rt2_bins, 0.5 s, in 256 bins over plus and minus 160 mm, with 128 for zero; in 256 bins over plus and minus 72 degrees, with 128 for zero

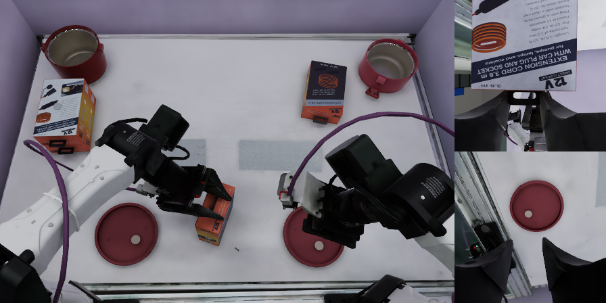R 146 -175 191, 8 36 -93, 97 -26 -1, 40. L 192 27 175, -24 -58 -78, 93 -37 -1, 38. Camera -2 28 854, 42 -3 -91, -3 -100 2

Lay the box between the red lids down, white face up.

0 128 128 128 128 128 128 133 126 127 143 130 124 126 156
